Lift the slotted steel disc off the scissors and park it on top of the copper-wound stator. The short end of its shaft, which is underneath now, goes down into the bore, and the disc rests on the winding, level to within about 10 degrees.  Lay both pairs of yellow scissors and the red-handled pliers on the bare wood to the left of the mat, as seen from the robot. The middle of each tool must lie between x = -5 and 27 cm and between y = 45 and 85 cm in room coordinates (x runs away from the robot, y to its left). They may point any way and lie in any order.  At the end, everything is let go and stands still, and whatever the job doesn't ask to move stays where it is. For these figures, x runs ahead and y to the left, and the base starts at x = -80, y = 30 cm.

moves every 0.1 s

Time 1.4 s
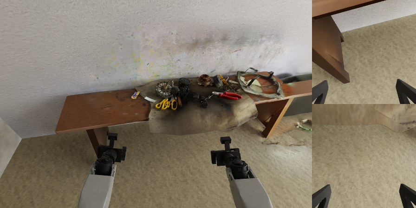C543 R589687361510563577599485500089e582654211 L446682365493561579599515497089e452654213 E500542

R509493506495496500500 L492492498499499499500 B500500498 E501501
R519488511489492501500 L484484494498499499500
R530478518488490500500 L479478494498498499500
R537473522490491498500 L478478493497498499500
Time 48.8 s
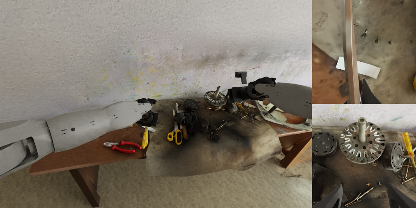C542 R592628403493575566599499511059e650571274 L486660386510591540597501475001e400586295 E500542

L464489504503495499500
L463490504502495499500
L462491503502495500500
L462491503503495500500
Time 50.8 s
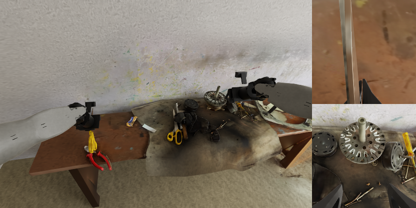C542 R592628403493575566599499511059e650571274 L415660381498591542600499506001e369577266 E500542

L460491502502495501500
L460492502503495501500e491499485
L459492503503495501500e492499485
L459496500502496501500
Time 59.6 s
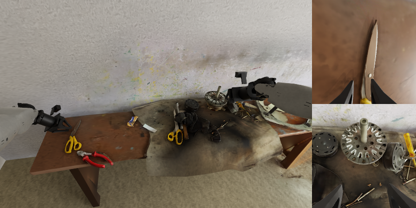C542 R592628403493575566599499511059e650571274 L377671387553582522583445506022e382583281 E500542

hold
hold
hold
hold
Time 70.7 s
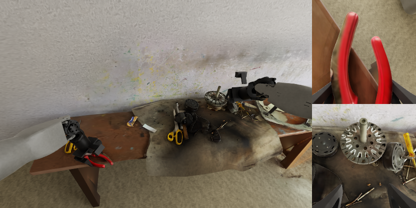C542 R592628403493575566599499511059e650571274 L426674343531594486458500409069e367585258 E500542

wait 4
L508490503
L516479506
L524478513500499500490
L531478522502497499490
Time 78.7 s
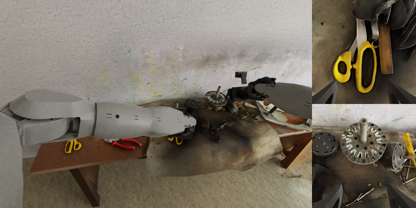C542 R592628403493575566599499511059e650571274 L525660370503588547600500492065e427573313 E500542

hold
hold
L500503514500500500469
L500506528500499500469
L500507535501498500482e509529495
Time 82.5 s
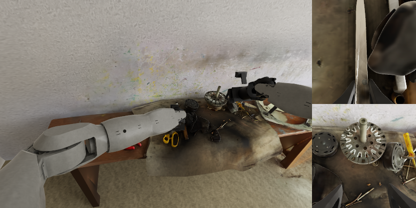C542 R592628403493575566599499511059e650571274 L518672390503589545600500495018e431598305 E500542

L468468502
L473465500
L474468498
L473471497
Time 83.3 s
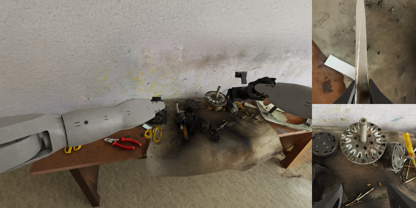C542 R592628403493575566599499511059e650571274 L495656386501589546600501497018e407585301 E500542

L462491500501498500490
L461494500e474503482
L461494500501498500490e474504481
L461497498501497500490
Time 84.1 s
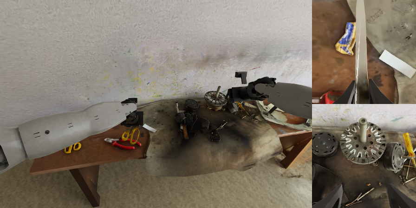C542 R592628403493575566599499511059e650571274 L467656384499589546600500502018e389583288 E500542

L461495499
L461496498501498501490
L461497498501497501490
L462497497
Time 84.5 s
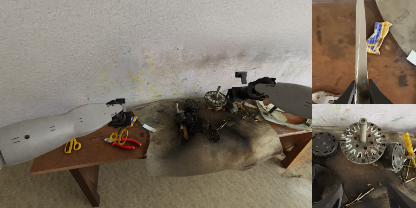C542 R592628403493575566599499511059e650571274 L452655383498588547600500504018e381581281 E500542

L462497497e482499480
L461497497500498501490e483499479
L461498497
L463499495500498500490
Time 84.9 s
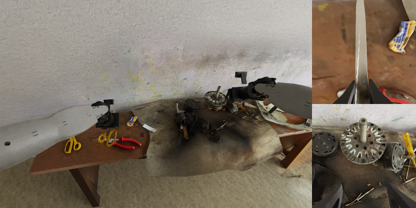C542 R592628403493575566599499511059e650571274 L439656381497589546600500506018e375580273 E500542

L461497497
L460496498501498501490
L460498497500497501490
L462501497
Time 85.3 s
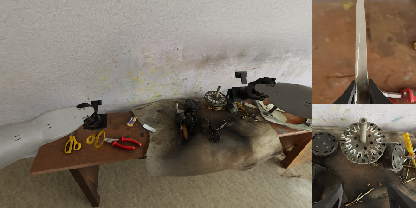C542 R592628403493575566599499511059e650571274 L425656379496589546600500508018e370578267 E500542

L466510498
L470517498501498501490
L483512498
L494514499
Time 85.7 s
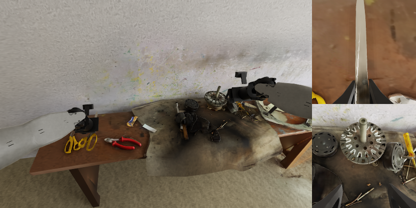C542 R592628403493575566599499511059e650571274 L415662378495589546599501510018e368578263 E500542

L501517501
L500515503
L501511502e504511501
L501509502e503510500
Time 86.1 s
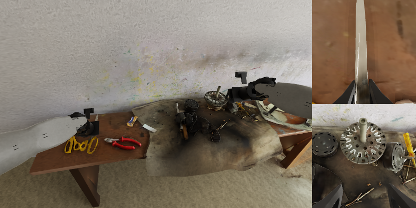C542 R592628403493575566599499511059e650571274 L414667379495588547599500511018e369581264 E500542

L502509502
L502509501
L501506502
L501502504
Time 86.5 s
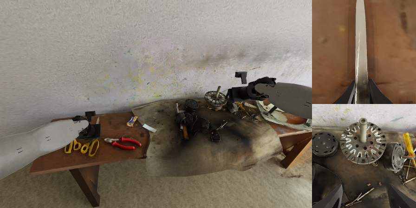C542 R592628403493575566599499511059e650571274 L415672378495589546599501510018e370583264 E500542

L501502503
L501504503
L501503502
L501500502
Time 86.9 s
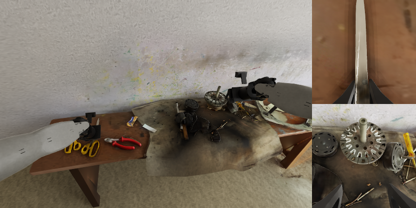C542 R592628403493575566599499511059e650571274 L415674378495589546599501511018e370584264 E500542

L501497503
L501496504
L501496504
L501496503
L501496503
L500497502
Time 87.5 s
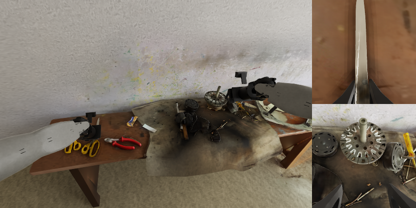C542 R592628403493575566599499511059e650571274 L415674378495588546599501510018e370584264 E500542

L500498501
hold
hold
hold
L500500500500500500527
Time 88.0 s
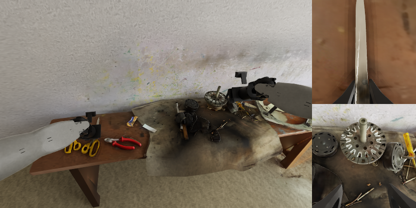C542 R592628403493575566599499511059e650571274 L415673378495588547599501511020e370584264 E500542

L500500500500500500527
L500501500500500500523
L499503498499500500505
L500503498
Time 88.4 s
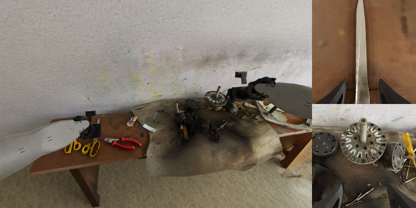C542 R592628403493575566599499511059e650571274 L415672379495588547599500511044e370584264 E500542

L501502498
L501502499
L500489499
L501475499
L501465498501500499537
L496462498502499500537
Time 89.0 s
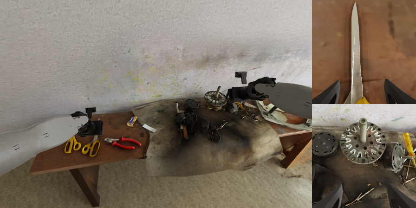C542 R592628403493575566599499511059e650571274 L417664378495588547600500510067e368581263 E500542

L493466491502499501522
L495470486503500500500
L496471484503500500500
L494470484503499501500
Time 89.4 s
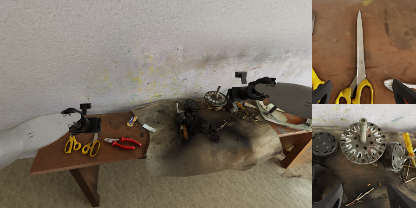C542 R592628403493575566599499511059e650571274 L416652373495587550600501509079e364576257 E500542

L495469484503499500500
L497469484503499500500
L495481490
L496493497
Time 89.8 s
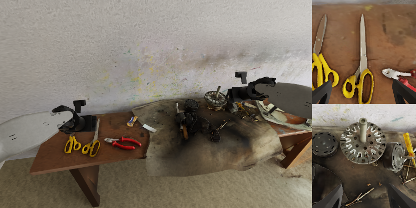C542 R592628403493575566599499511059e650571274 L415643367494585552599501510079e360572251 E500542

L497499501
hold
hold
hold
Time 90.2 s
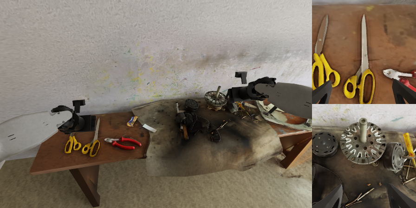C542 R592628403493575566599499511059e650571274 L415643368494585552599501510079e360572251 E500542

hold
hold
hold
hold
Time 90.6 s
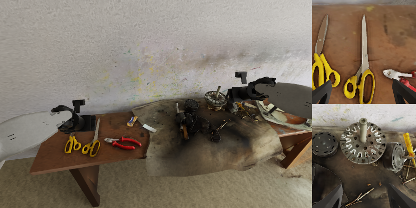C542 R592628403493575566599499511059e650571274 L415643368494585552599501511079e360572251 E500542

hold
hold
hold
hold
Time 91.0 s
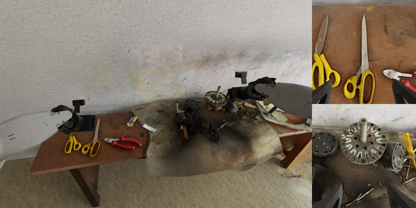C542 R592628403493575566599499511059e650571274 L415643368494585552599501511079e360572251 E500542

done
